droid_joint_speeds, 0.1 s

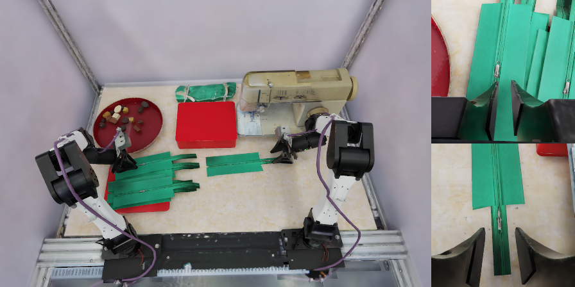R joints -9 112 65 -59 -60 -108, 309 -223 41, 0 88 -47, 100 0 -1, 41. L joints 26 106 66 -67 54 103, 292 318 63, 20 -80 -56, -94 -32 13, 17. Camera -168 6 954, 51 0 -86, -4 -100 -2

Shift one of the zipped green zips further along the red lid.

[0.00, 0.00, 0.00, 0.00, 0.00, 0.00, 0.52, 0.01, -0.02, -0.01, -0.01, -0.01, 0.02, 0.81]
